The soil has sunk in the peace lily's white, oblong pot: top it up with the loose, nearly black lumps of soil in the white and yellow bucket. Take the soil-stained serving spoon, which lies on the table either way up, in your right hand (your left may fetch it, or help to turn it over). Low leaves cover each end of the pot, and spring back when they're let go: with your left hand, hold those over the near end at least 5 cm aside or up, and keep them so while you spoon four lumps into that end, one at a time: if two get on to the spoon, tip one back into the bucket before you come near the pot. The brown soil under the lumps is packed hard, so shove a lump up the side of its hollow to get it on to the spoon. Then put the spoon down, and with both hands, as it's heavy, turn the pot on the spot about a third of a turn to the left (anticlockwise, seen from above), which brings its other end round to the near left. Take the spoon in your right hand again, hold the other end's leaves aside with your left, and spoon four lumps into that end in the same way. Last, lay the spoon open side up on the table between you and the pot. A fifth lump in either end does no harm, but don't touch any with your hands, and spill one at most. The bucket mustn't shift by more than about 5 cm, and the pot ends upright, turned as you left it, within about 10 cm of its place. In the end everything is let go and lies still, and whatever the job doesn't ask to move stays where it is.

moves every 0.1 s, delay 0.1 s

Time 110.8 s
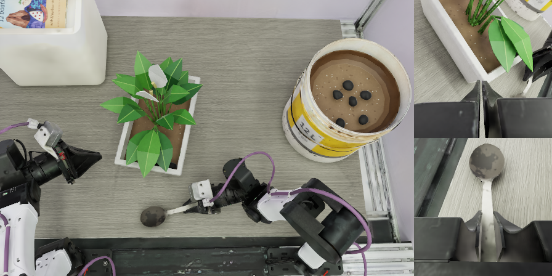C572 R494758291407530479478501597015 L442725320580520556559459430000

R498506502497498502490 L503513505518523501500
R500510501496499500490 L503514509519522500500
R501510501496499499490 L507519511519519499500
R500507501496499500490 L510515513521517499500
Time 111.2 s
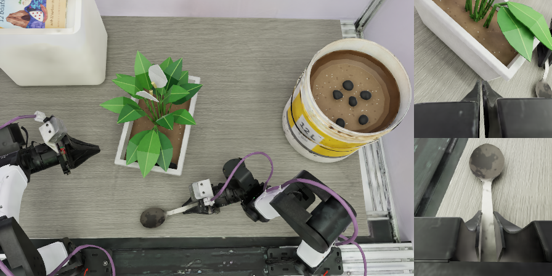C572 R494760291407528477476501597015 L440732326588520543547475415000

R501505501496499500490 L512512514520514498500
R501505501496499500490 L512504507514510495500
R501504501496500499490 L515501501509507493500
R501505501496500499490 L517500498504505492500
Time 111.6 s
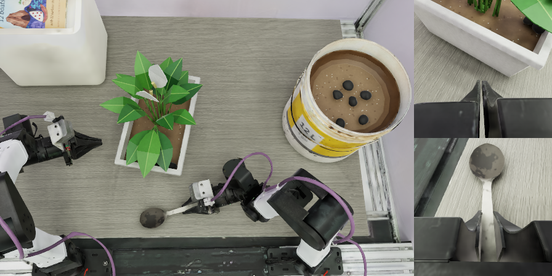C572 R493760291407527477476501597015 L439740333592519535537495407000

R501505501496500499490 L519502497501505491500
R501505501497500498490 L519505494499504491500
R502505500 L518506491496504490500
R502505500499501497490 L517506489495503490500
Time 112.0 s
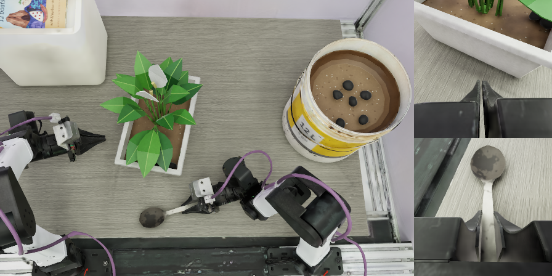C572 R493760291407525475475503597015 L441742336593518533533504406000

R503505500499501497490 L516504490494503490500
R503505500499501497490 L516505489494503490500
R503505500 L516505489493504490500
R502505500 L515504488493504490500
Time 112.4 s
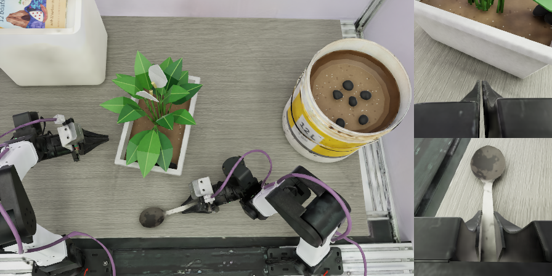C572 R493760291407526474474503597015 L443744337593517533533506406000

R502504500 L514502486492504490500
R502504500 L513498485492503490500
R502504500 L512496484492503490500
R502504500 L512497484492503490500
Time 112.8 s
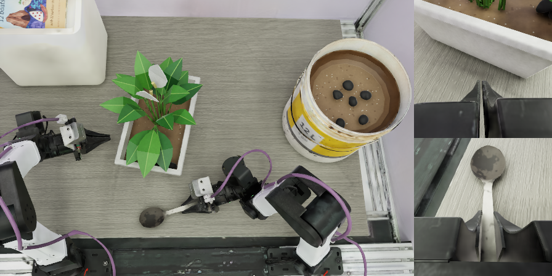C572 R493760291407526474474504597015 L443746338593517533532507406000

R502504500 L513497482492503490500
R502504499 L512497484492503490500
R502504499 L509498486493502492500
R502504500 L504496493496501495500
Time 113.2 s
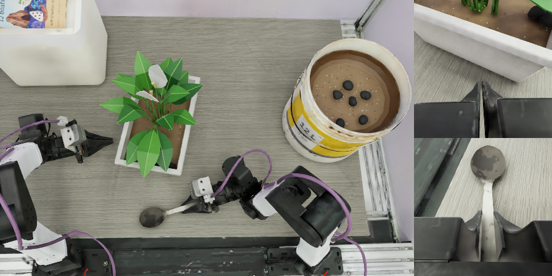C572 R493760291407526474474504597015 L445746335594513531531502405000

R502504500 L502498496497500497500
R502504499
R502504499
R502504500 L499500502
